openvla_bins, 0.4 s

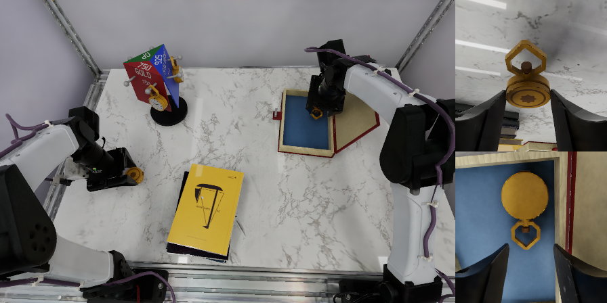R 297 -131 812, 18 6 98, 97 17 -18, 52. L -275 69 723, 6 46 89, -23 -86 46, 51. Camera 704, -5 -48 -87

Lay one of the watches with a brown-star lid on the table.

130 128 128 128 129 129 148 127 127 140 132 127 128 109
